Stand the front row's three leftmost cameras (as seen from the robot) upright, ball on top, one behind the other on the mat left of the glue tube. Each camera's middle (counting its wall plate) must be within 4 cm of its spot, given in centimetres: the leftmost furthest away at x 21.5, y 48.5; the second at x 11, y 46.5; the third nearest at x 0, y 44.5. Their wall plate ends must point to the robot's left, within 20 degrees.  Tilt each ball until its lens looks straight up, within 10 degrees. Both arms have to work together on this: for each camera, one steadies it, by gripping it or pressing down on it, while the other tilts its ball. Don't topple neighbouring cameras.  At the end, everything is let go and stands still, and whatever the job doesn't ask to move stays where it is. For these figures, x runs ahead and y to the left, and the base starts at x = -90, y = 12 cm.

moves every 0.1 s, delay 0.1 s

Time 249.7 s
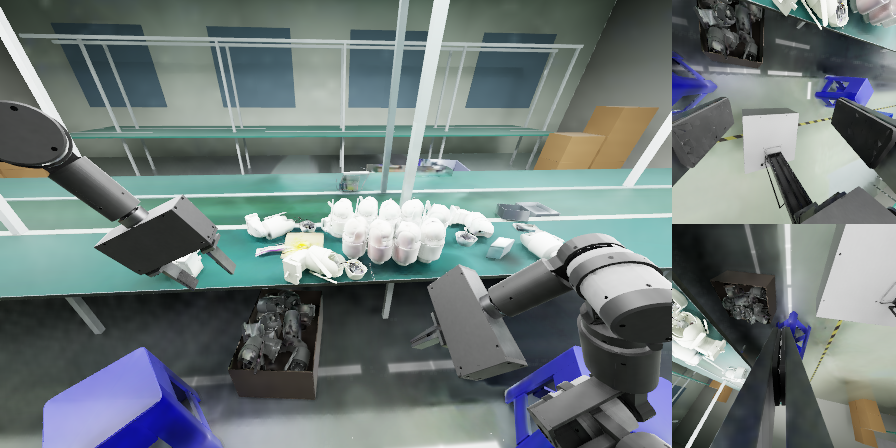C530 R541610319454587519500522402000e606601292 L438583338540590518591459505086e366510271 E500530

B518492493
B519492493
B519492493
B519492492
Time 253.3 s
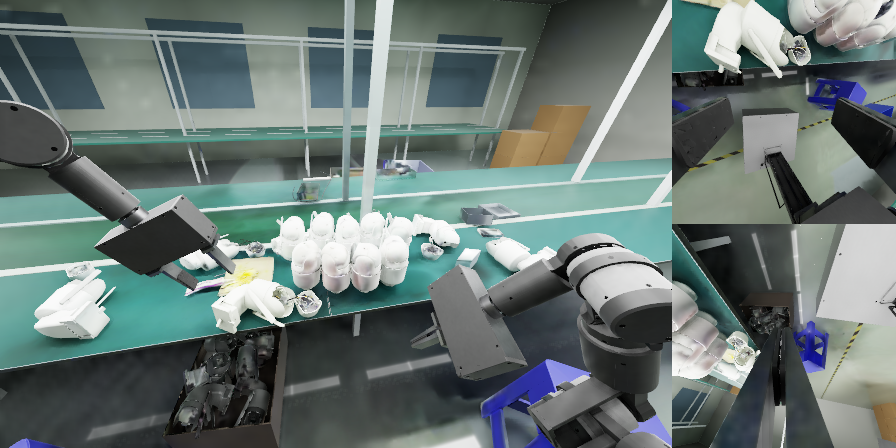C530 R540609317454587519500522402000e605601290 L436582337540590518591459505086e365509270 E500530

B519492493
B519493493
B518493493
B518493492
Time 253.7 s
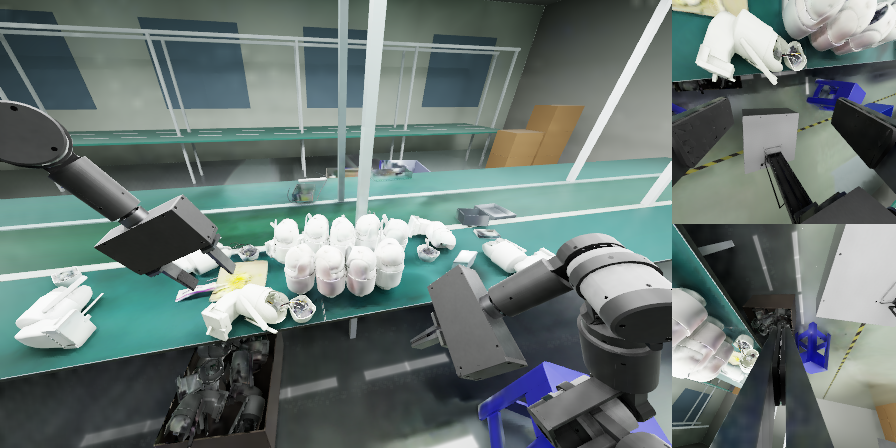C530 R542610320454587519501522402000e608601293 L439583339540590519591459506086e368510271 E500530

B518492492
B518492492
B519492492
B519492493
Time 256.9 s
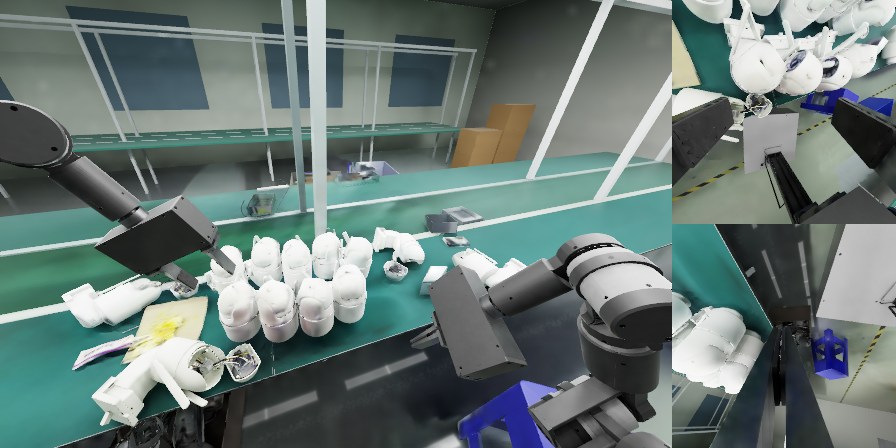C530 R540609321454587519500522402000e605601293 L437583341540590518591459505086e365510274 E500530

B510496497
B505498498
hold
hold
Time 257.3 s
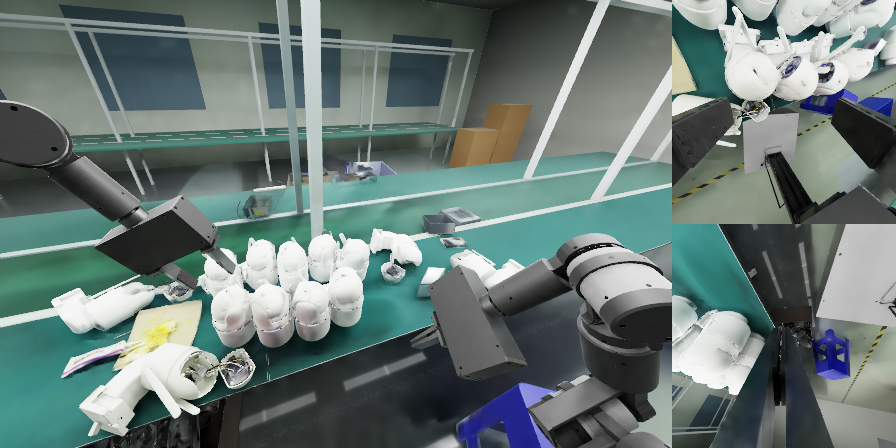C530 R539614318454587519501522402000e604605291 L436587337540590519591459505086e364514270 E501531

hold
E635590
E635590
E593548
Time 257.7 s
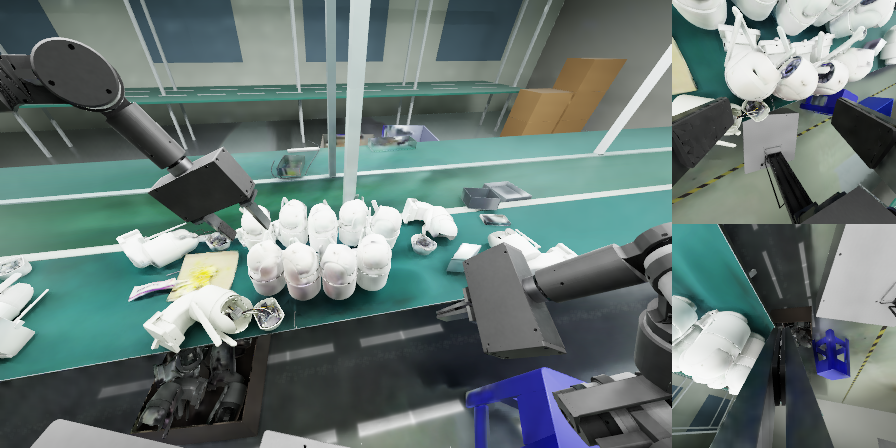C538 R553607310457587526485522404000e613599273 L454581345542590512591459491086e373508290 E511540

E528509
hold
hold
B506499500
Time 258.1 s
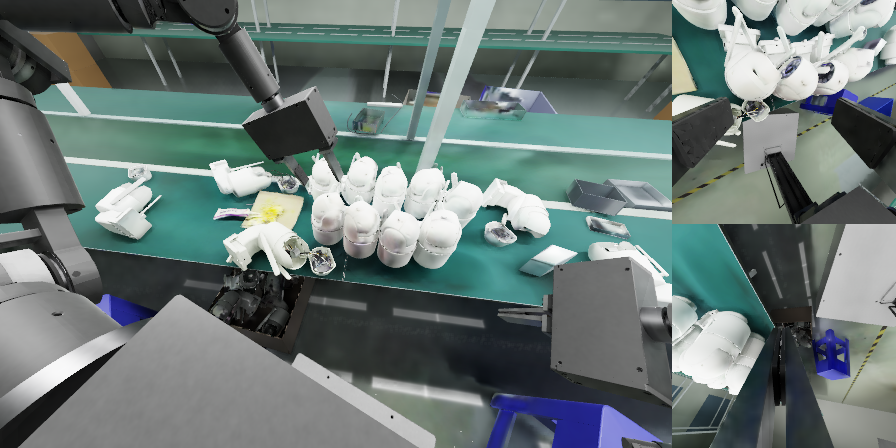C548 R575603289468587538456522413000e621594235 L492576353544590498583459463086e398503326 E527548

B511499500
B516498499
B518498499
B519498499
B519498499
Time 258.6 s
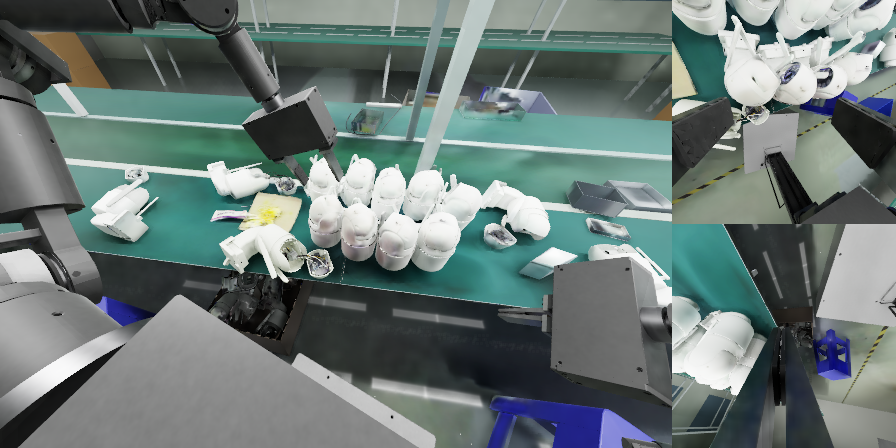C548 R576605289468587538455522413000e621596235 L493578355544590498583459462086e399505329 E527548

B519498499
B519498499
B519498499
B519498499
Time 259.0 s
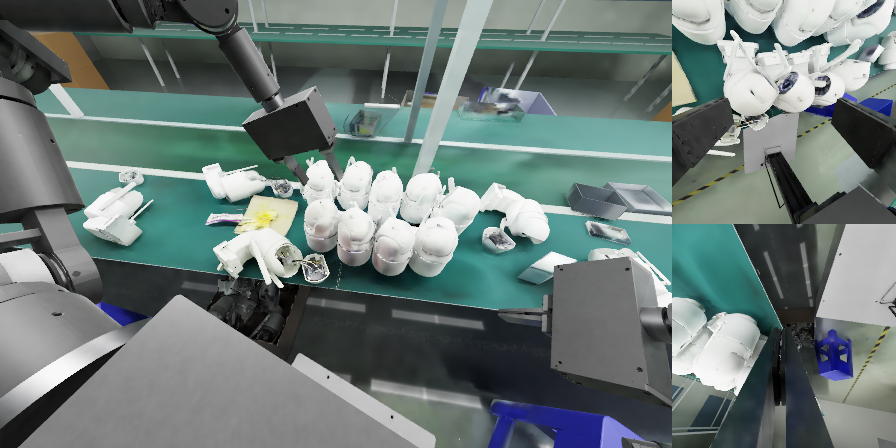C548 R578606292467587538457522412000e624598239 L494580355544590499584459464086e400507327 E527548

B519498499
B519498499
B519498499
B519498499
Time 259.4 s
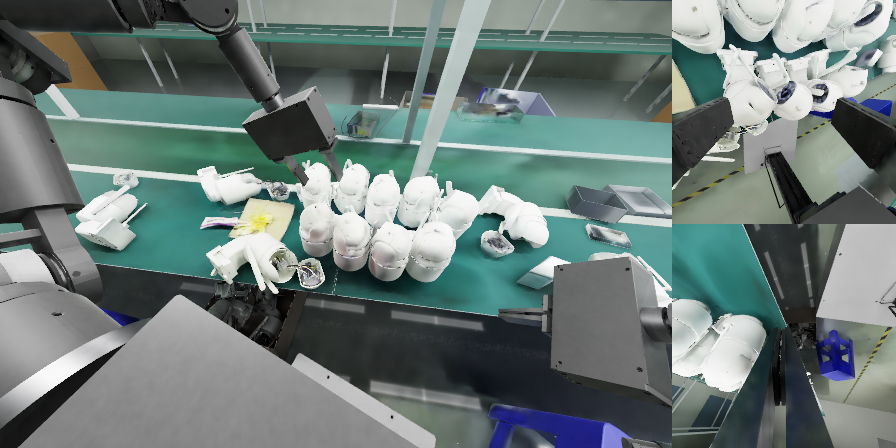C547 R576603289468587538456522413000e622594235 L493576353544590498583459463086e399503326 E527548

B514498499
B510498499
B505499500
hold
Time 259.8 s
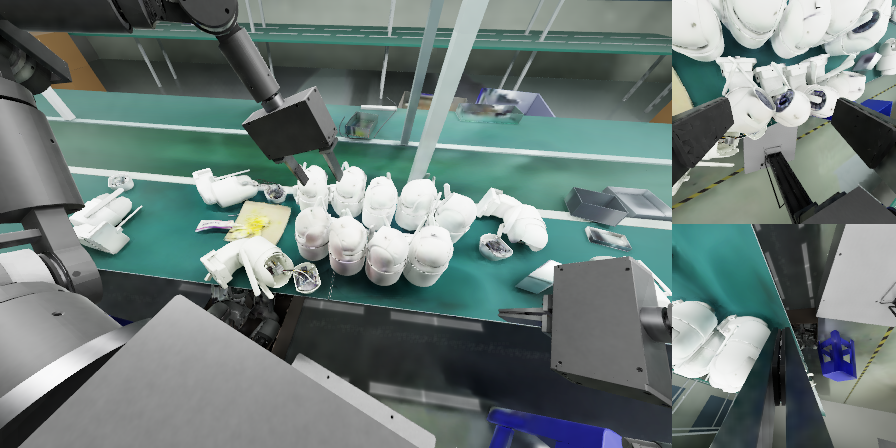C549 R574605289467587538457522412000e621597236 L491579353544590499584459464086e397505324 E527548

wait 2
R496498502500502501500 L499501499501504502500
R493497504499504503500 L498503499501507503500
R485493508499509508500 L496507498503512506500
R479490511499513511500e478506509 L495510496504517508500
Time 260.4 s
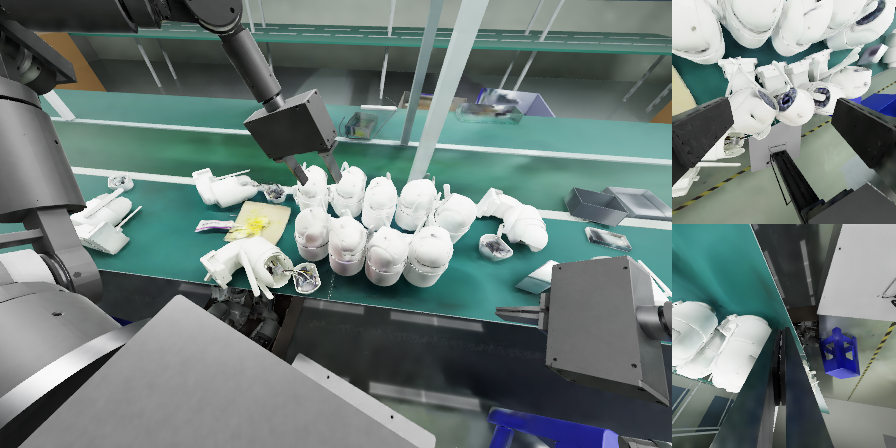C548 R573603290466586539451519415000e619596236 L491579353540591497582462456086e400505327 E527548

R470486516499517515500e471508512 L495512495504520510500
R462483519498520519500 L494513496505521510500
R455481522497522522500 L494513496505521510500
R451480524496524525500 L494512496505520510500
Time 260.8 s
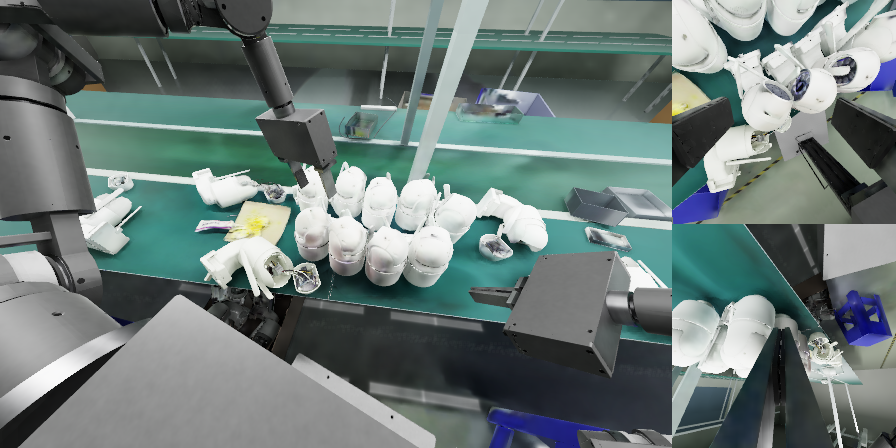C548 R560597297458577547426502432000e608599240 L489584351526596494569477431086e408505329 E527548

R453482522495521525500 L494512496505520510500
R456484519494518524500e484504501 L493512496505521510500
R465488515495514519500e496501499 L494512496505520510500
R474491512497510514500 L495511497505519510500
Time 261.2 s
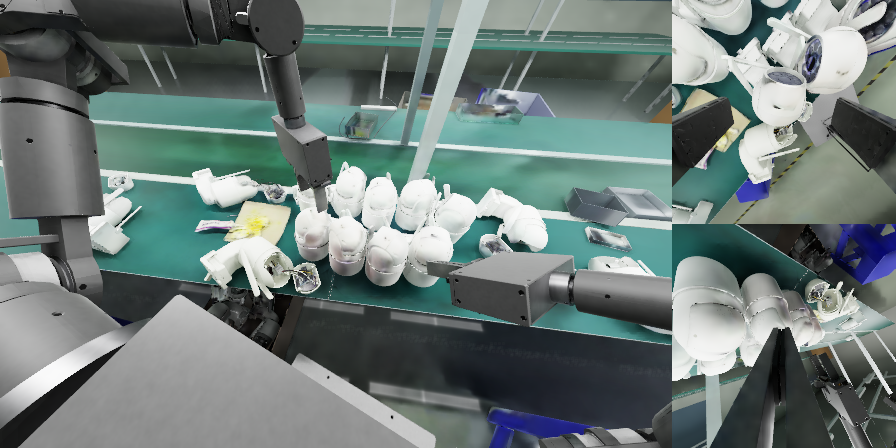C548 R541589306448564556415468458000e598601242 L486589349510599496546492412086e416506329 E527548

R483494508498507510500 L496508498503514507500
R488496505499504506500e507498499 L497505498502509504500
R495498503499502503500e512495500 L499502499501504502500
hold
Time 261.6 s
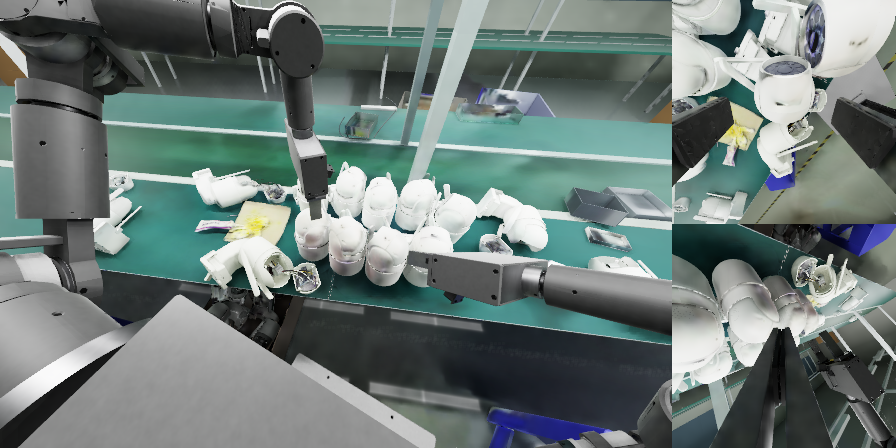C548 R534588309445559559417455468000e597602242 L485592349501600500530500405086e421506329 E527548

hold
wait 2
R496499501500501502500 L500505500
R492498502499502504500 L500510500
R484497506497504509500e503500499 L500518499501499499500
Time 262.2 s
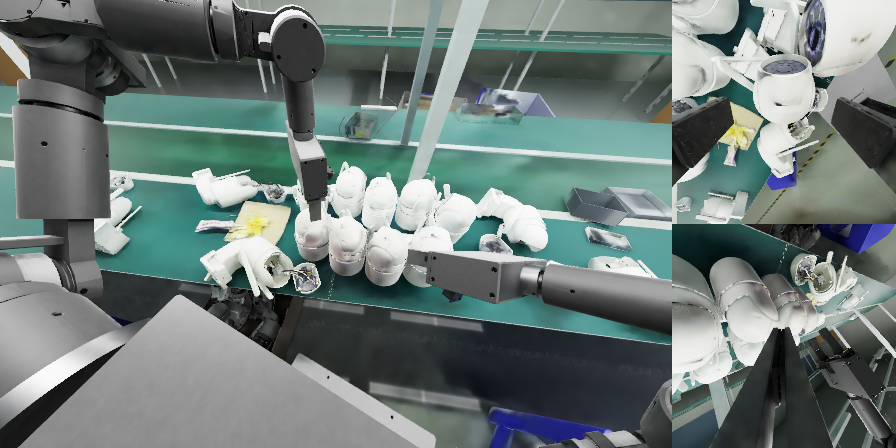C548 R533587310445558560417454469000e597602242 L485593348500600500529500404086e421507329 E527548

R477496509496506513500e503501498 L500524499
R468496513494508519500 L500524500
R460496515492509524500 L500522500
R452499517490509528500e474516488 L500515500
